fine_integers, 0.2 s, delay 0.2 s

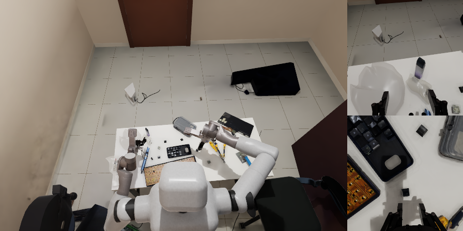R 409 -169 58, 6 13 -99, 87 -50 -1, 29. L 472 243 131, 82 -10 -57, -12 -99 -1, 70. Camera -116 24 1296, 54 -2 -84, -8 -100 -2
40895,-16862,5835,-26463,-15290,-1802,2927,47218,24255,13131,27359,-1788,14349,7020

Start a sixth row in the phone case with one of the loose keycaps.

40667,-16261,5165,-26119,-17006,-509,2822,47218,24255,13131,27359,-1788,14349,7020
